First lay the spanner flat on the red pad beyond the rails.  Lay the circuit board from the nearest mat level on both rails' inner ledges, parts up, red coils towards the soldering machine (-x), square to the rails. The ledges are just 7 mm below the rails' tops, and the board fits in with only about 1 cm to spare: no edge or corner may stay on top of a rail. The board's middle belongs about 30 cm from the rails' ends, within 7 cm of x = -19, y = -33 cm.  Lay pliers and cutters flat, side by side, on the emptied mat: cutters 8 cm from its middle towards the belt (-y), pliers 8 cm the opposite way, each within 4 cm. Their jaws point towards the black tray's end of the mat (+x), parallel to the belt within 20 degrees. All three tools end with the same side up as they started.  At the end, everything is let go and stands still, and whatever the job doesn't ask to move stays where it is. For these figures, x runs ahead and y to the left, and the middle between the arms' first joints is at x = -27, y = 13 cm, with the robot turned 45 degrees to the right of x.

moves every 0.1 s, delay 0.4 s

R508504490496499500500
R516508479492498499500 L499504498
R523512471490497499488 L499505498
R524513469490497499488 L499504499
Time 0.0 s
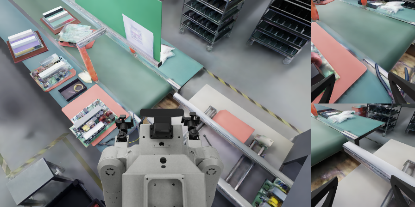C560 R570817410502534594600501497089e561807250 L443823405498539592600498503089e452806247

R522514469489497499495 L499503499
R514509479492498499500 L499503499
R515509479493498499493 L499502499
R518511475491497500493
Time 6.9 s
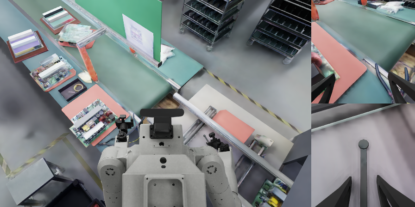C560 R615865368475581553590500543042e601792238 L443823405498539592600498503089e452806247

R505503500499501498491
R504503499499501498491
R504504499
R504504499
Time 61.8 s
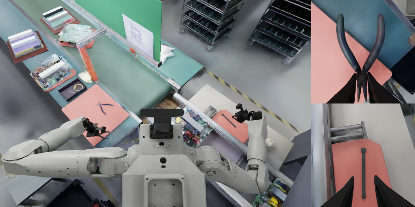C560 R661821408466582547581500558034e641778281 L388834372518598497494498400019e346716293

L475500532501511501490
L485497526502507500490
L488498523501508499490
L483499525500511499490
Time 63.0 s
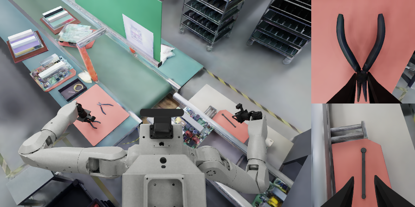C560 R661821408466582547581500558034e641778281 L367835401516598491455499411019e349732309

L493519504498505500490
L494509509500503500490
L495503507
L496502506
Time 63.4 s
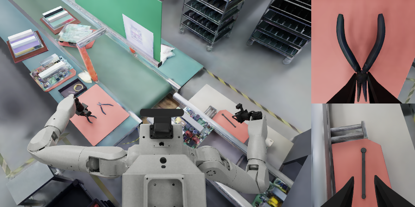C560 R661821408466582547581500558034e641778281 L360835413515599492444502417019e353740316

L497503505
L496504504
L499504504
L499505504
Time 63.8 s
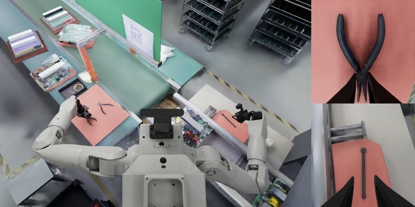C560 R661821408466582547581500558034e641778281 L358841413514598488441499419019e355745319

L498505504
L498502502
L499500502
L499500502
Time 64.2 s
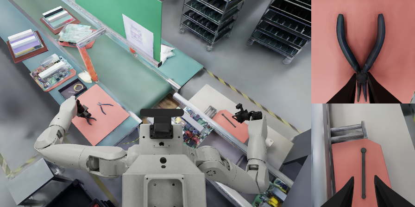C560 R661821408466582547581500558034e641778281 L357843414514598489441499419019e356747320

L499499502
L499500502
L499499502
L499499502
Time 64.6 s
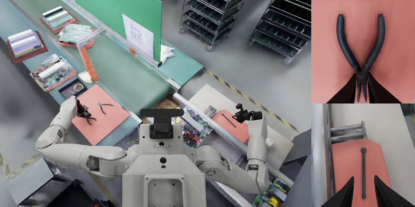C560 R661821408466582547581500558034e641778281 L357844414515598489441499420019e356747321

hold
hold
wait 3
L500500500500501500522
L500500500500501500522
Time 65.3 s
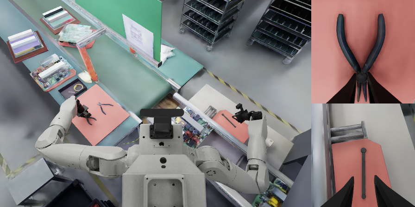C560 R661821408466582547581500558034e641778281 L357844415515598489441500419019e356747321

L500500500500501500519
hold
hold
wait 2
L500489499
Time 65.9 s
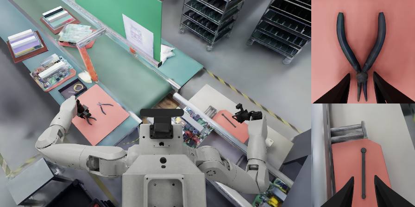C560 R661821408466582547581500558034e641778281 L356844415514598490441500420039e356747321

L500477500
L499463500
L497454502
L496453502
L496457501
L498475500
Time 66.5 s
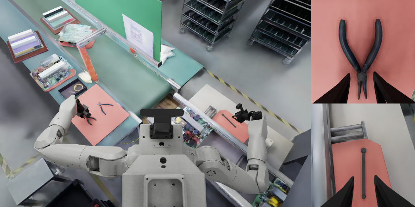C560 R661821408466582547581500558034e641778281 L357840414515598488440499420039e355745320

L499491500
hold
L501502499
L501502499
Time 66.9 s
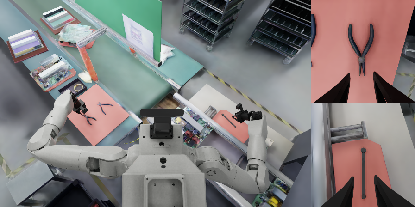C560 R661821408466582547581500558034e641778281 L356823415514598489440500420039e352738317

hold
hold
hold
hold
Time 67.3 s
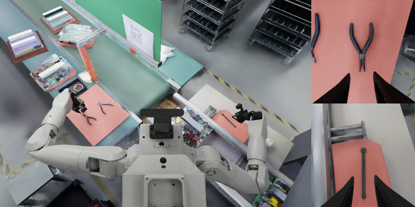C560 R661821408466582547581500558034e641778281 L356821416514598490440501420039e352737317

hold
hold
hold
hold
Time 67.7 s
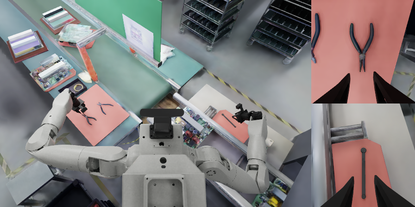C560 R661821408466582547581500558034e641778281 L356821416514598490440501420039e352737317

hold
hold
hold
hold
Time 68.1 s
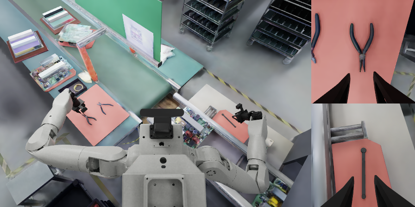C560 R661821408466582547581500558034e641778281 L356821416514598490440501420039e352737317

hold
hold
hold
hold
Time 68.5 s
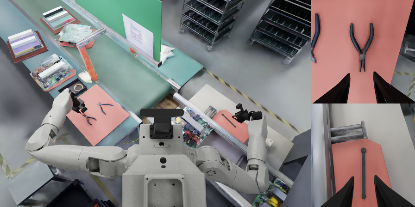C560 R661821408466582547581500558034e641778281 L356821416514598490440501420039e352737317

done
